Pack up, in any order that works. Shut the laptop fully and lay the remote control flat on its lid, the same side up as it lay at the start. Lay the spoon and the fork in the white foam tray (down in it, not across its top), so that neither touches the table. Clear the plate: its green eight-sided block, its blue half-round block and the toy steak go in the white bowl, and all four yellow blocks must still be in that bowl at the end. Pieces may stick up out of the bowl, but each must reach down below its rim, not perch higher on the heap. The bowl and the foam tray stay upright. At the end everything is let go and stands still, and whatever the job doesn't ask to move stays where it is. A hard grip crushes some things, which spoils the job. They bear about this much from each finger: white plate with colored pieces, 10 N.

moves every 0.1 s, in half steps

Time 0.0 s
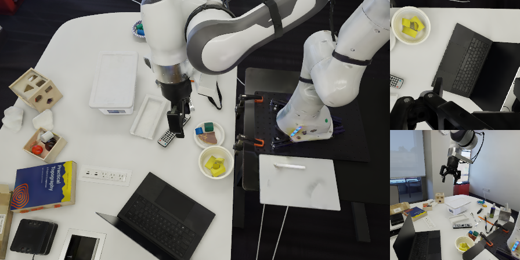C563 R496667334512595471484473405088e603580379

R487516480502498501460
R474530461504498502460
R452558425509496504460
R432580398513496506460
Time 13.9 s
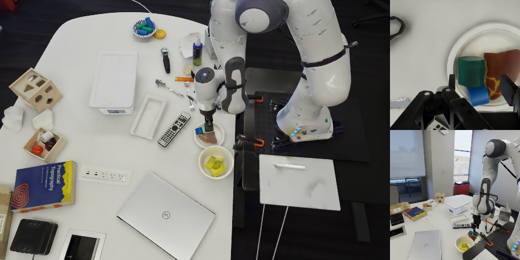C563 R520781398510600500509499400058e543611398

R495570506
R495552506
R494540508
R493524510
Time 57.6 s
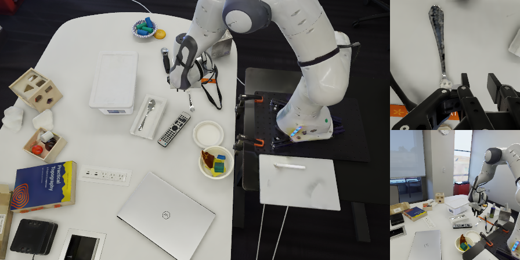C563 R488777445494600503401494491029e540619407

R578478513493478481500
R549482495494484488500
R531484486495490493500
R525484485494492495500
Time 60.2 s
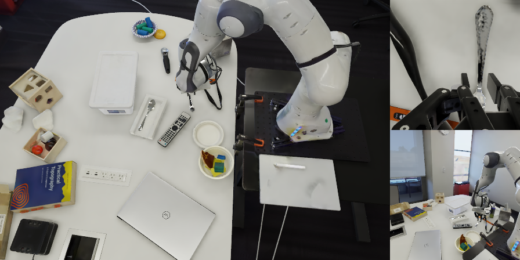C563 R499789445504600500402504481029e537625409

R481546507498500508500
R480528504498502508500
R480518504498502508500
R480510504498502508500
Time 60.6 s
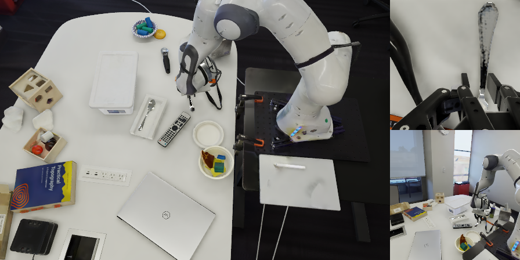C563 R499793445504600500402504480029e536629411

R481506502498502508500
R483506503499502506487
R484506501499502506487
R488506503499502506474
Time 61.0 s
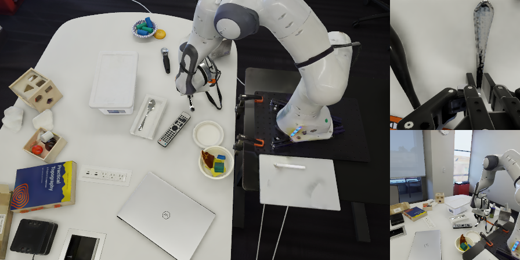C563 R497793445502600500402502481016e536629412

R493506501500502504483
R497504501499502502485
R500504500500500500492
R500504500500500500492
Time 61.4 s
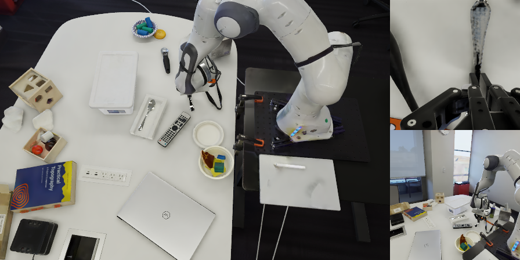C563 R496793445500600500402500481009e536629413

R501504498500500500492
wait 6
R504492497
R506482496
R504458495
R503434495
R489402486
R479374479
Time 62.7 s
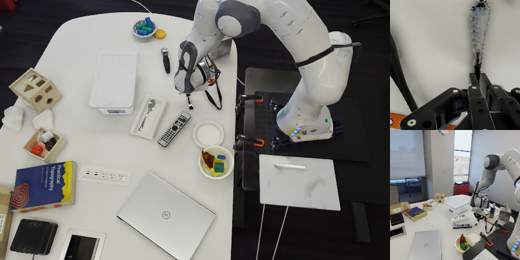C563 R494789446499600500402499481009e537627412

R480372473
R486382469498502495492
R502412472498504495492
R519440480497506492492
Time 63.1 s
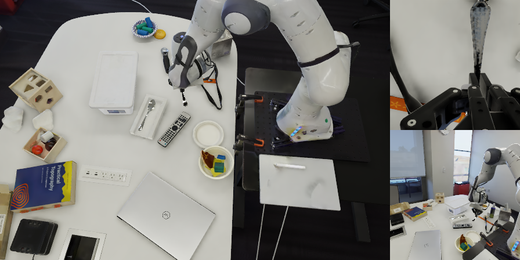C563 R488778443497600500402497478009e539619406

R528460487497506492492
R530468492497508492492
R526470493499506493492
R522468491498506495492
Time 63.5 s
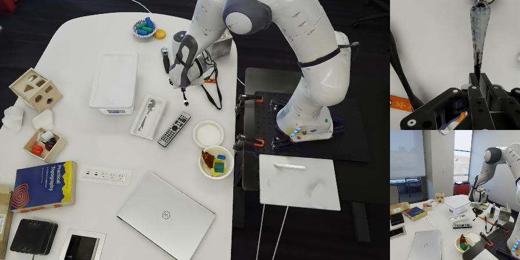C563 R490777443499600500402499480009e540617405

R516468490500504496492
R511472492
R505480494
R504492497
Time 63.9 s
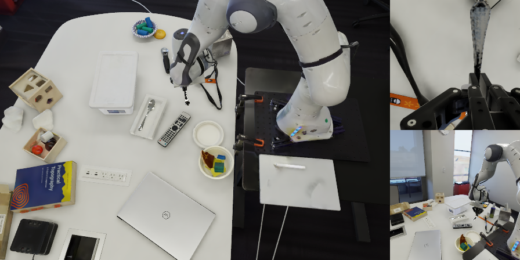C563 R491773442500600500402500482009e542614403

hold
R500508504
R497508505
R496508505
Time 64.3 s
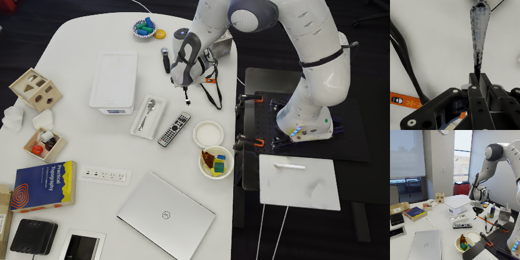C563 R492772441501600500402501481009e542613402

R496508505
R496508505
R496508505
R496508505
R494506504
R493504505
R493502505
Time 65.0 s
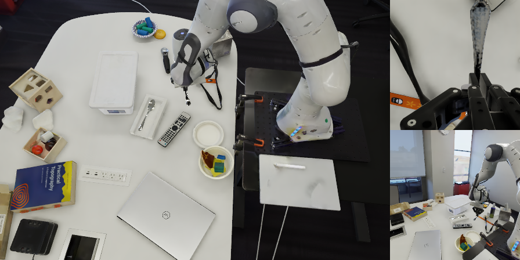C563 R492773442501600500402501481009e542614403

R494502504
R496500503
hold
hold
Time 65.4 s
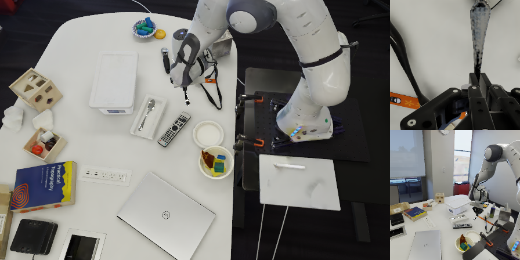C563 R491773442501600500402501481009e542614403

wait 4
R477500482500508504492
R457502466499516506492
R416504435498530513492
R385506411499540515492
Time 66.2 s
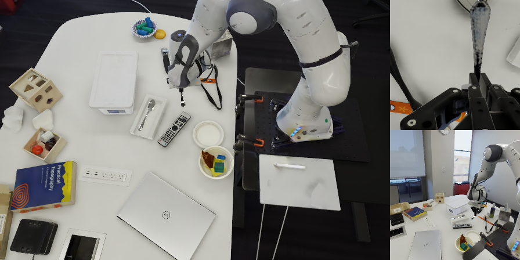C563 R487773440498600500401498487009e541615402

R363510394500546518492
R355512387502550519492
R354520389501552521492
R358524398503554521492
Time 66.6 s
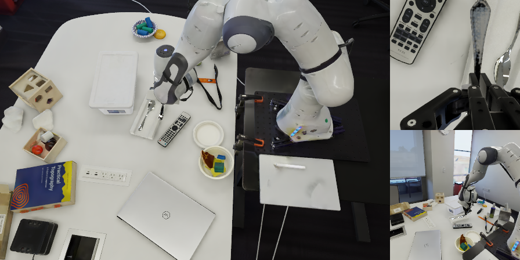C563 R464773420487599501402487514009e535620390

R387550430504542515492
R414574456504530511492
R449578486504518506492
R472570507503512504492
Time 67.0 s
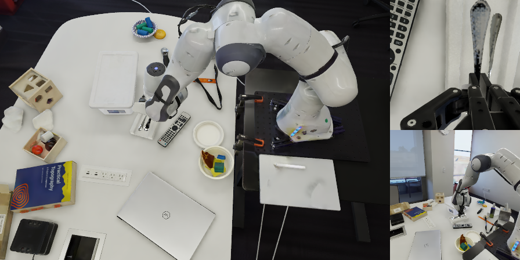C563 R452781411483598504405482527009e530630382

R485556513502508501492
R490542506
R489522504
R490510502
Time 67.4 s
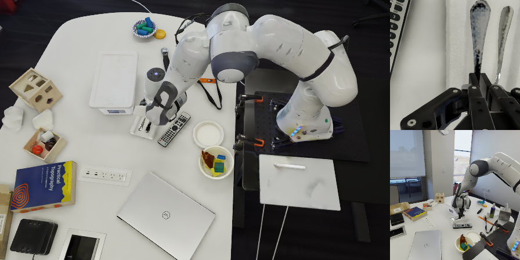C563 R452787413483598505406483528009e527636382

R491502500
R492500498
R492500498498504504514
R495500497499502502510
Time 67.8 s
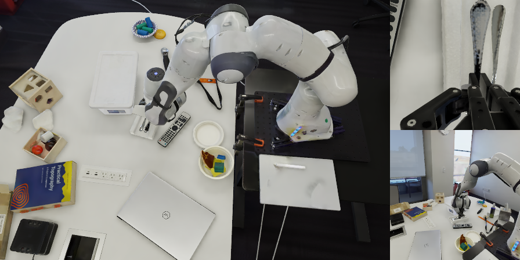C563 R451788413483598505406482530013e527637382

R497502496499500502510
R500502496
R500502496
R500502496
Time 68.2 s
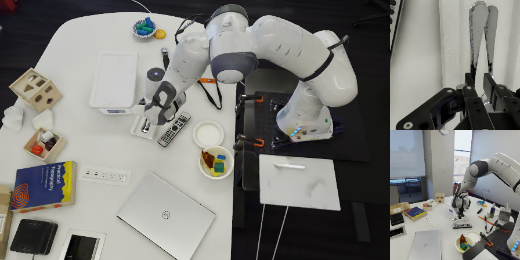C563 R451788413482598505407481531019e527637382

hold
hold
hold
hold
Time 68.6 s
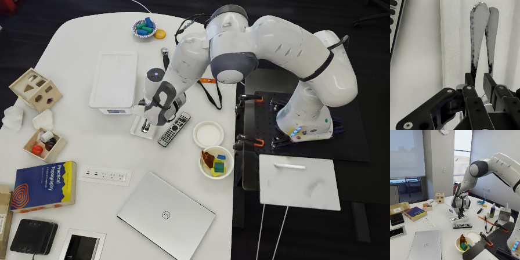C563 R451788412482598505406481529019e527637382

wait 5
R504488500
R507476499
R514448494
R521422488
R567416463496518489540
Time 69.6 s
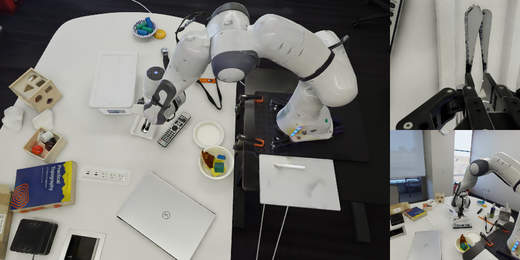C563 R450784412481598505407480530020e528634381

R614420439491534478540
R653440418488546470540
R669454408486552469539
R653464423489546472530
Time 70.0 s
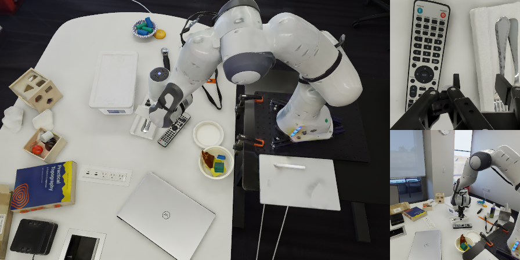C563 R465778401491600502412491547053e533625372

R632470444491538478521
R592472471494528484512
R561474489494520488500
R539476497495514491500
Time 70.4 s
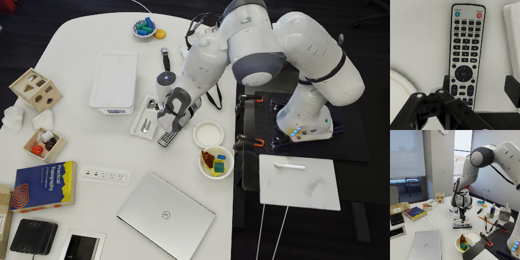C563 R476778396497600501417497556070e536620368

R530478499497510492500
R526478497496508494500
R524480496496508494500
R520480496498506495500
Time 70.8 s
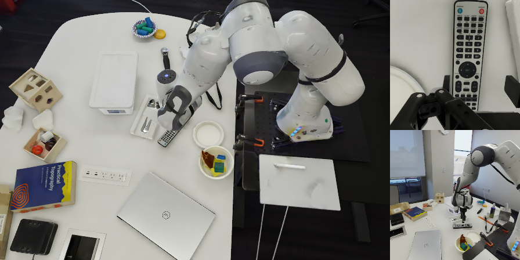C563 R478776396499600500419499559070e537619368

R515484496
R508492497
R504498500
R501504503
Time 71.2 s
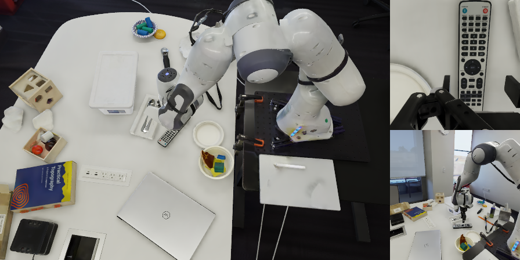C563 R479774395500600499420501560070e539616367

R499506506
R497504505
R496504503
R496504503
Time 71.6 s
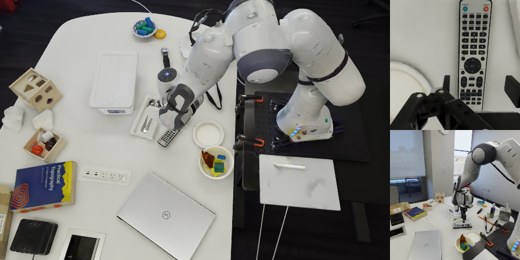C563 R480774396500600500420501559070e538617367

R496504503
R496504503
R496504500
R497504501
R495530502
R492554503
R488582503
R483602503
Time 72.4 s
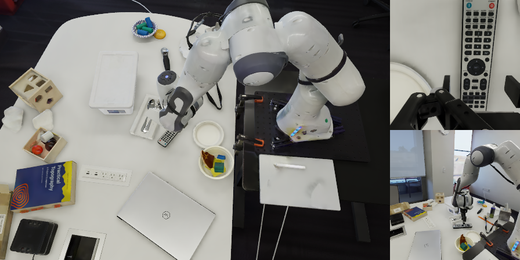C563 R481780396502600500419502559070e536620368

R480594504
R481580502
R482560500499500506500
R481546498498498508500
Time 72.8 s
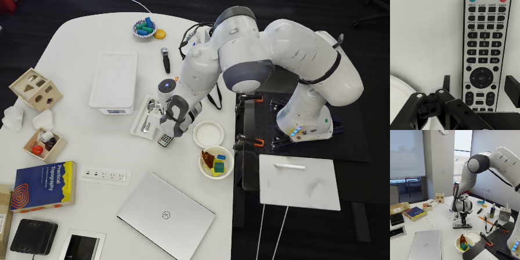C563 R481790396504600501420503560070e531629369

R482530496498498508500
R484518497498498508500
R483510498498498508500
R483506498498498508500
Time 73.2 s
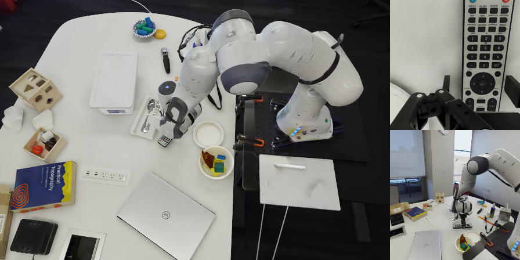C563 R481793396503600501420502560070e530631370

R486506498497498507487
R487508498497498507487
R491508500497496505463
R493506501499496502472
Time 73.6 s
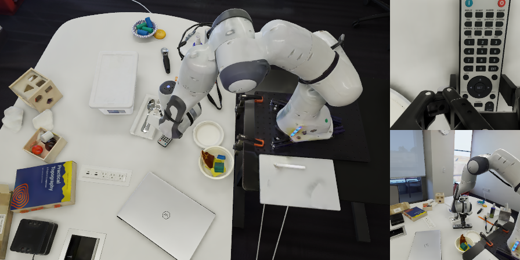C563 R479793396501600499420501560053e530632371

R496504500499498502473
R498502499502498501480
R499502497500500500480
R499502497500500500480
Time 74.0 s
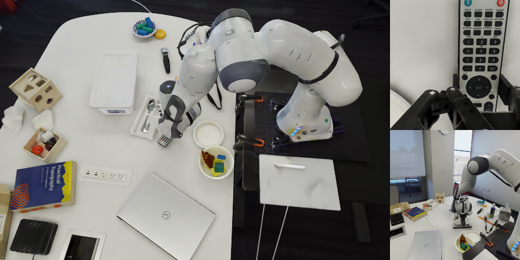C563 R479793396500600499420500559050e530631371

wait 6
R504492497
R507482499
R506458496
R507434495
R505402480
R506374470
R516374463
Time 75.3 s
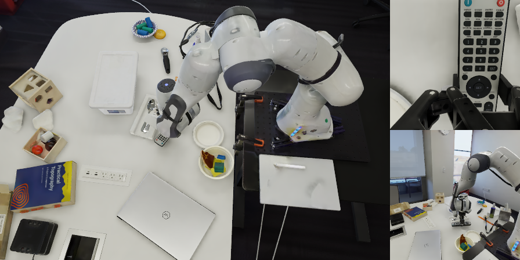C563 R475788395498600500419498558050e532628369

R524384460498504495490
R533416474499504493490
R538442490500504491490
R540462504500504491490
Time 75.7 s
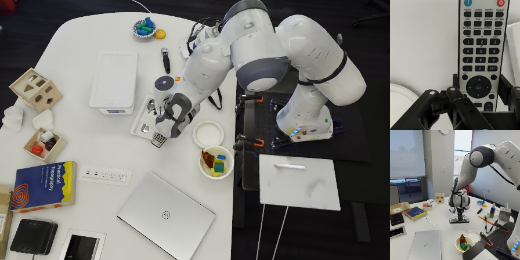C563 R474777389496600499418497557050e537620364

R538472509500506491490
R533474509500506491490
R530472506499504493490
R523472502500504496490
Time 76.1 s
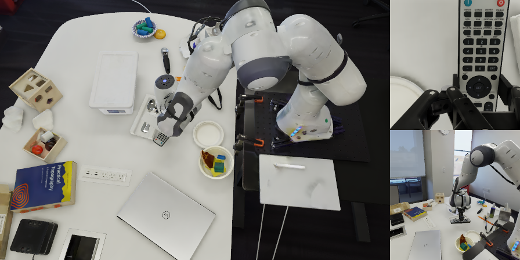C563 R477776390499600500419499558050e538618364

R517476497
R510484494
R504492495
hold
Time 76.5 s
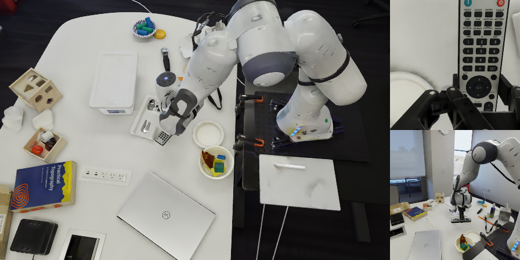C563 R479772389500600499420500559050e540615364

R496506503
R496508505
R494508504
R494508504
R494508504
R494508504
R494506504
R494506504
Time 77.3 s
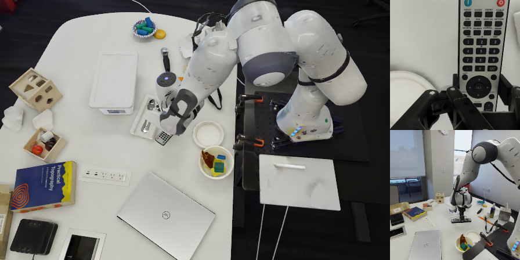C563 R479773390500600500420501559050e540615364

R492504503
R493504501
R493502501
hold
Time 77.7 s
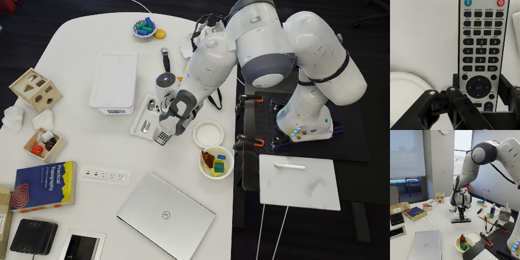C563 R478773390500600500419500559050e540616364

hold
hold
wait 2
R501500471500486500490
R500500445500470500490
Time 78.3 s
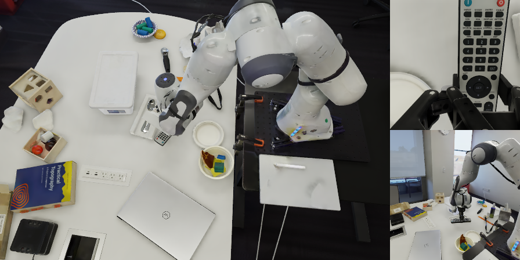C563 R478773390500600500419500559050e540616364

R500500395500446500490
R499500355500428500490
R498500330499416502490
R499498324499412502490
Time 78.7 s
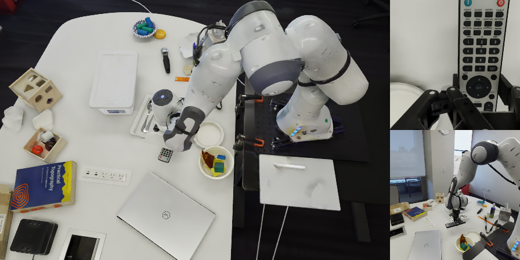C563 R478774373501600500405501532050e542616358

R500498326499410502490
R498498335499408502490
R497500336499408502490
R496502338499408502490
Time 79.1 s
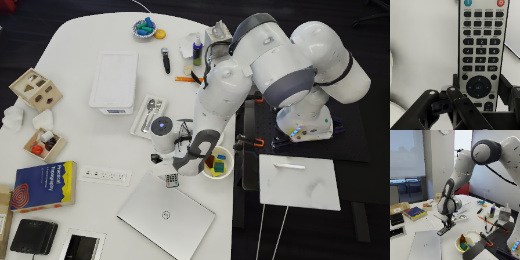C563 R477773346501600500401501487050e545617350

R497506336500408500490
R498508335501408498490
R497514336499408497490
R495518340499408497490
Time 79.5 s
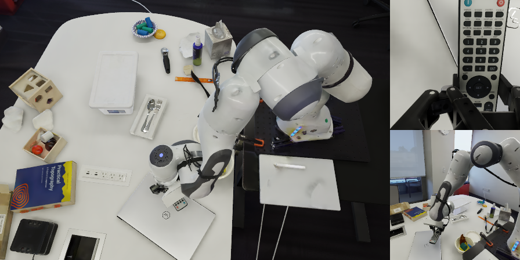C563 R477773318499600500420499440050e547620342

R494546375500428496490
R492570407502448496490
R494578448502470496490
R497574474501482498490
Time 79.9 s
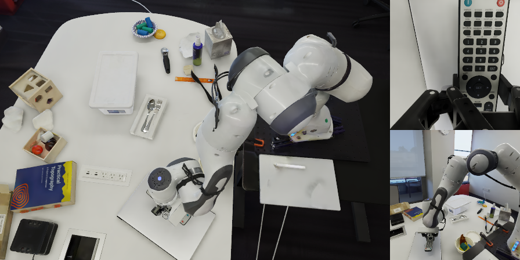C563 R476781305500600500437500423050e546628337

R500560487501488498490
R501546489498492499490
R498526486497494501490
R496512485497494501490
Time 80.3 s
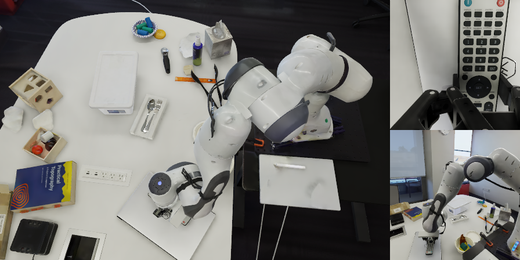C563 R477788305501600502438502422050e544634336

R496504485497494501490
R498500486496494500490
R500500487497494501530
R503502488497494501530
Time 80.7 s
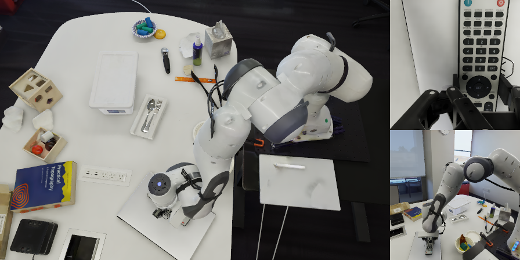C563 R476788305501600501439501421050e544635336

R503502490497496501530
R503502493498498499522
R502502496498500499513
hold
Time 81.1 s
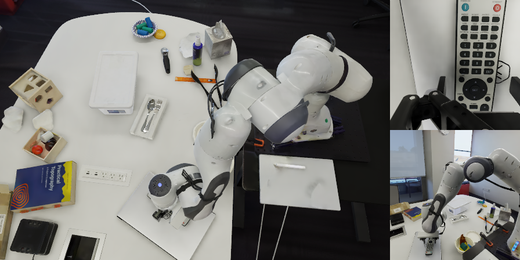C563 R476788303501600501440501420080e544635336

hold
hold
hold
hold
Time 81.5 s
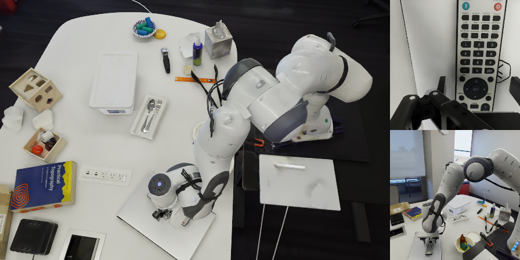C563 R476788303501600500440501420080e543635336

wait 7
R502476501500500500508
R502452501500500500508
R509408504500500500506
R519366511
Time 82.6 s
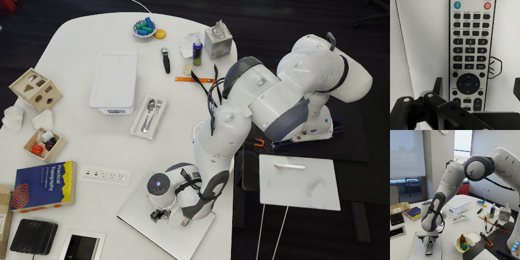C563 R475786302499600499440499420088e544634336

R541340526
R560328540504500495500
R569350545505498494500
R571376546507498495500
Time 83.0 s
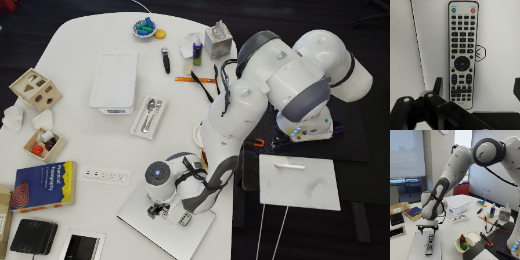C563 R476763302498600497439496421088e551617341

R562422541507498495500
R551456536507498495500
R540478533509498495500
R533488529509498495500
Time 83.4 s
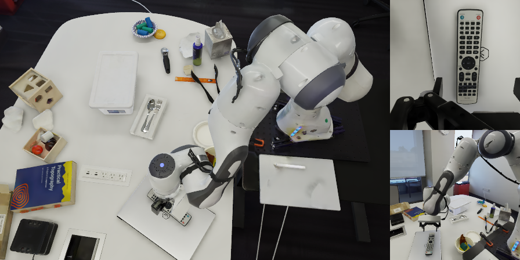C563 R479757304499600497439496421088e555610343

R526490524509498495500
R524488523508498497500
R520486519506498496500
R514486511
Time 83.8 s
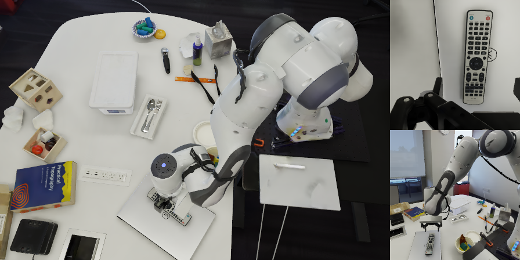C563 R482757307500600499441500420088e556609343

R508488506
R504494502
hold
R498504499
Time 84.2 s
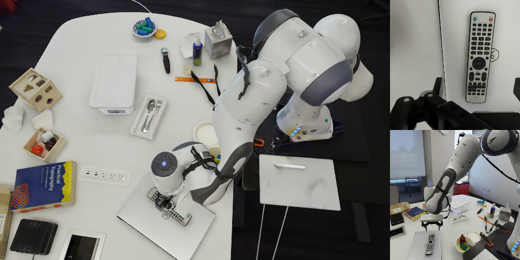C563 R483755307501600500441501419088e557608344

R499506497
R497504496
R497504496
R496504498
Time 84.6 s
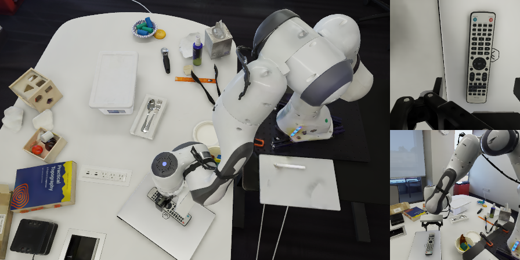C563 R483755307501600500440501420088e557608344

R496504498
R496504498
R496504498
R496504498
R496504498
R496504498
R495504497
R495502497
R495502497
R495500497
R496500498
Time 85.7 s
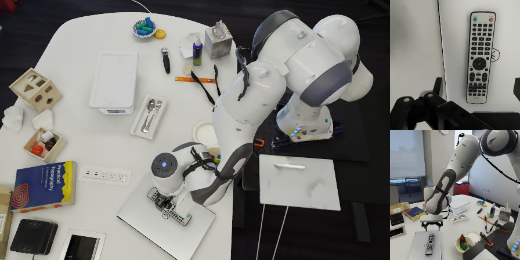C563 R483755307501600500440501420088e557608344

hold
hold
